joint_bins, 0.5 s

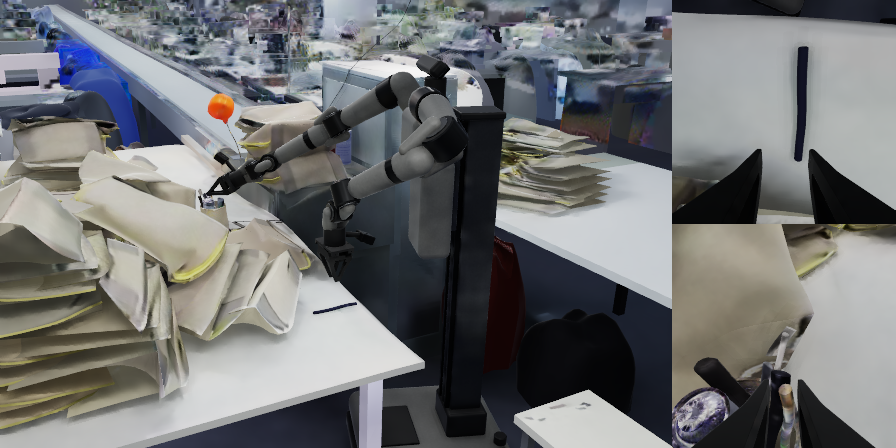R joints -53 30 -57 -26 85 -2 -6, 643 -461 119, 86 -19 -47, -25 -96 -8, 18. L joints -56 80 -78 -125 -43 -25 -56, 284 220 92, 0 0 -100, -35 94 0, 29. Camera 443 1799 812, -10 -93 -34, -99 10 0

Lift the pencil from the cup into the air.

128 128 127 127 129 127 128 55 129 128 128 128 128 128 128 84
